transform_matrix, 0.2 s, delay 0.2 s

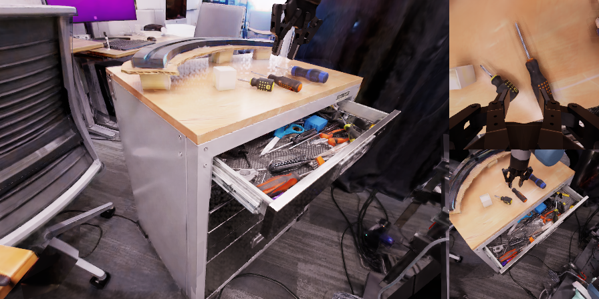R 594 104 95, 7 18 -98, -36 -91 -19, 40. Camera 243 613 186, 60 -57 -56, -65 -76 8
matrix: 0.930 -0.361 0.070 0.594 -0.367 -0.913 0.179 0.104 -0.001 -0.192 -0.981 0.095; gripper: 0.040

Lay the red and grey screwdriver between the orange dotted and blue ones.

matrix: 0.776 -0.628 0.058 0.569 -0.631 -0.773 0.069 0.125 0.001 -0.091 -0.996 0.117
